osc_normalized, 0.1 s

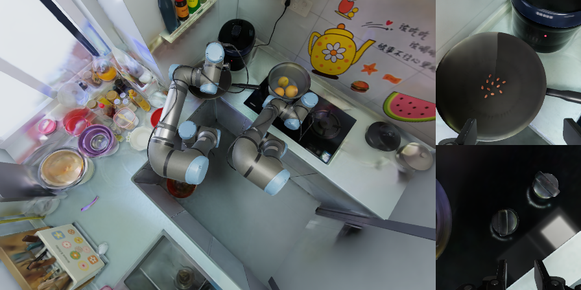R 144 -448 103, 12 -5 -99, -98 -18 -11, 32. L 327 39 336, 48 1 -88, 3 -100 1, 87. Camera -344 -14 1161, 25 3 -97, 4 -100 -2

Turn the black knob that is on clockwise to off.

[0.017, -0.016, -0.026, 0.004, 0.007, 0.008, 0.26, 0.000, 0.000, 0.000, 0.000, 0.000, 0.000, -0.99]
